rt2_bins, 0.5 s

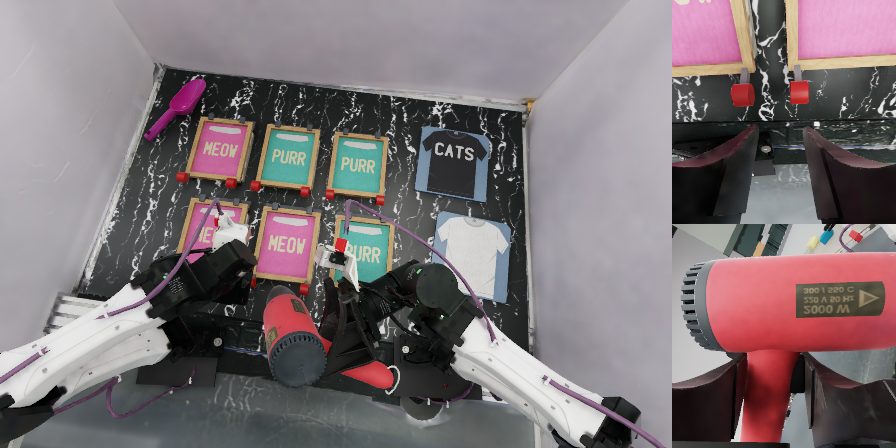R 2 -28 326, -50 87 6, 40 29 -87, 54. L 120 175 111, 32 -3 -95, -13 -99 -1, 47. Camera 38 -43 856, 30 0 -95, 4 -100 1

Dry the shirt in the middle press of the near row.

0 127 125 128 128 128 129 154 131 122 103 127 126 127 115
